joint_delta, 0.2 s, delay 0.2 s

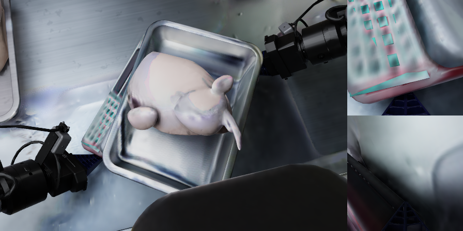R joints -44 -49 19 -44 -108 84 -74, 438 -243 27, 18 76 -63, -51 -47 -72, 0. L joints 3 37 4 -115 82 73 128, 306 150 25, 27 -76 -60, -78 -53 32, 0. Camera 140 15 767, 29 -7 -95, -23 -97 0

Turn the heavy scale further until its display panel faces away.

R538483498447488527509500 L445499493535501500507500
